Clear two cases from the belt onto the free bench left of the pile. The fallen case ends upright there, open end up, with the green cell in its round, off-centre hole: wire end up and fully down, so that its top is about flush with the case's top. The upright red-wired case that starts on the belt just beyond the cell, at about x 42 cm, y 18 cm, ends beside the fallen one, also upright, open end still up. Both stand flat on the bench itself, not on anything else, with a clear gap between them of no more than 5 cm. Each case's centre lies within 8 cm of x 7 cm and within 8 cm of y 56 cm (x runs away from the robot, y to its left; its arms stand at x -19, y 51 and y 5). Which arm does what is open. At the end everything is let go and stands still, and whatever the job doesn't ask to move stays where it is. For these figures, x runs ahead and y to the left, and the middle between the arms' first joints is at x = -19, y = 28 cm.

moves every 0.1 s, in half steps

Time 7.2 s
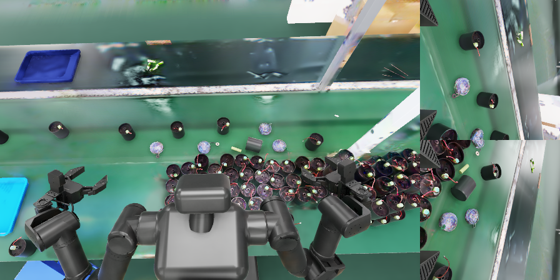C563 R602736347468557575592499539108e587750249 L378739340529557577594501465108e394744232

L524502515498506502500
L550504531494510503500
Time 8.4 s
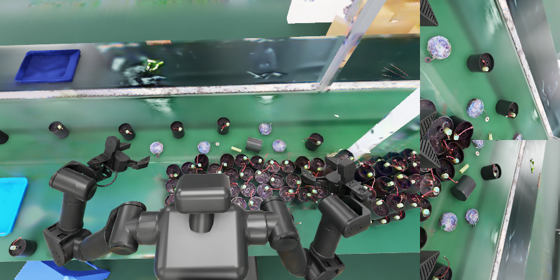C563 R602736347468557575592499539108e587750249 L420745366539569562584502445108e371737266

L601520561490508505500e453420600
L599524562490506505500e449390584
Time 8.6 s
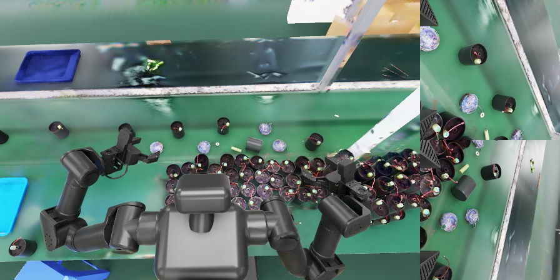C563 R602736347468557575592499539108e587750249 L430746372540570559582502443108e367730276

L584532549490504503500
L570532537492504503500
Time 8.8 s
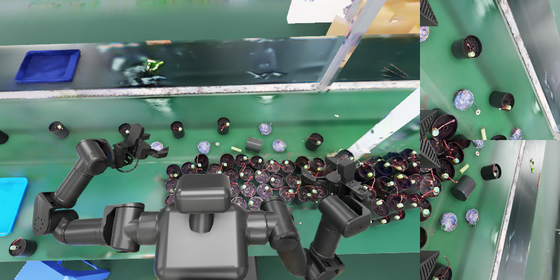C563 R602736347468557575592499539108e587750249 L441749379540572556581501441108e362717285

L543522521494502503500e500470552
L556520532494502503500
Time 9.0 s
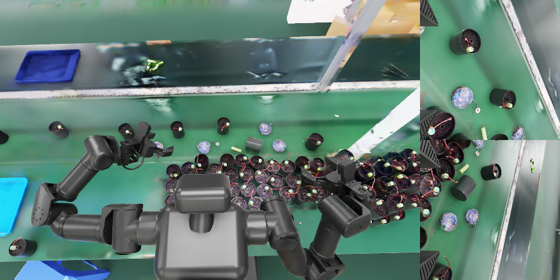C563 R602736347468557575592499539108e587750249 L445751381539574555581501441108e364716292

L582524549494500503500
L611530556494502503500
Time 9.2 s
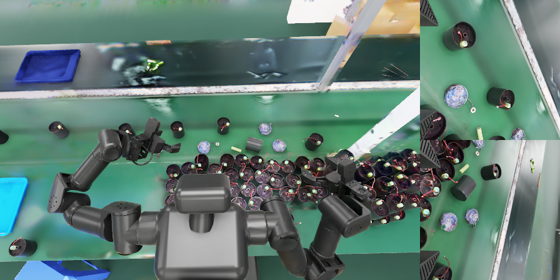C563 R602736347468557575592499539108e587750249 L454754387537576554581501442108e370722304

L611532560494502503500
L613536558492500501500
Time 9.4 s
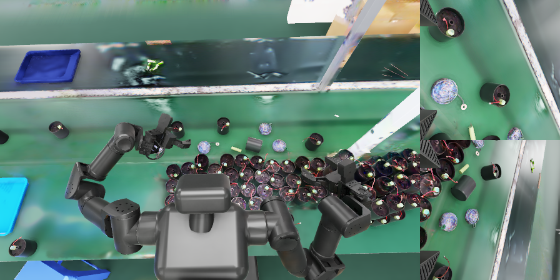C563 R602736347468557575592499539108e587750249 L465758393537577552581501442108e380727315

L609540560492496503500
L609542558494494503500
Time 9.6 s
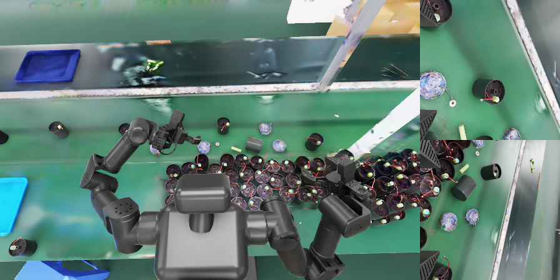C563 R602736347468557575592499539108e587750249 L476762399535578551582500443108e390730324

L609544558494494503500e598508568
L607548557494492503500e601504559
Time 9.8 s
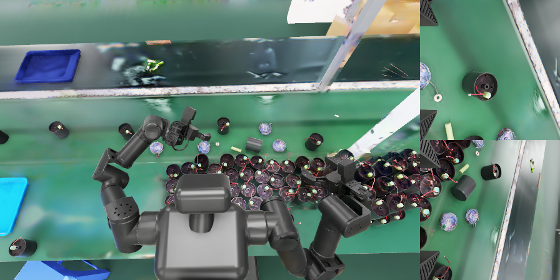C563 R602736347468557575592499539108e587750249 L487766405533580551584500446108e401731330

L603548559494490505500
L588542547494492503500
